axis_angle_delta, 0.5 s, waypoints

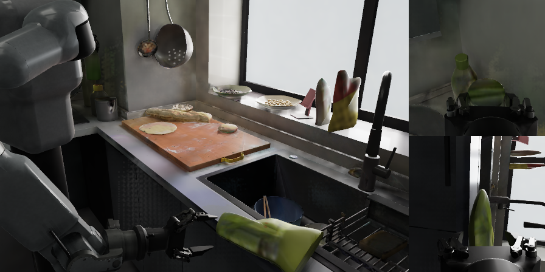R 80 -555 50, 85 -48 -19, 20 -2 98, 78. L 723 648 333, 60 52 -61, 65 -76 0, 65. Camera -490 -921 553, 77 53 -35, 56 -83 0

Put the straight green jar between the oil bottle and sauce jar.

right position: 0.2 0.4 -1.4; rotation: -0.26 -0.95 -0.16 7.4; gripper: 7.7
left position: 0.7 2.3 -11.9; rotation: 0.51 0.05 0.86 1.1; gripper: 2.3
